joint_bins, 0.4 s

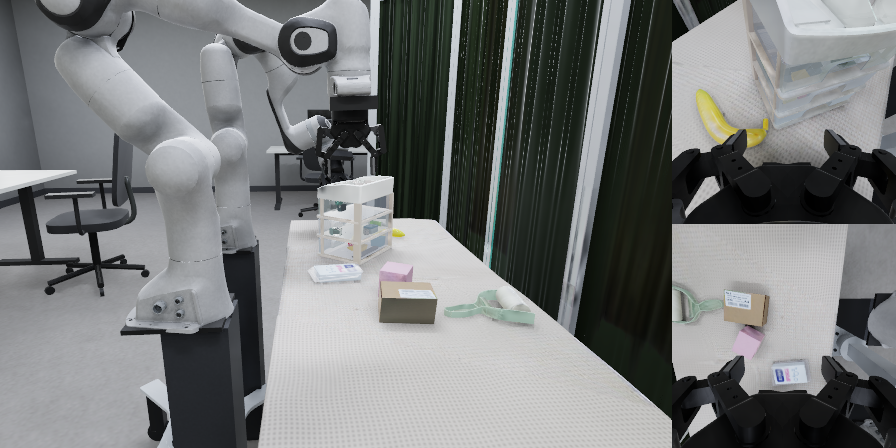R joints 0 -42 -1 -153 1 113 44, 337 -247 317, 4 3 -100, -100 0 -4, 85. L joints 4 -5 28 -152 -49 126 84, 372 341 141, 22 -61 -76, -88 -46 12, 85. Camera 241 -1128 440, 7 96 -26, 100 -7 0

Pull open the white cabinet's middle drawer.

128 128 128 128 128 128 128 255 130 134 137 105 53 119 187 255
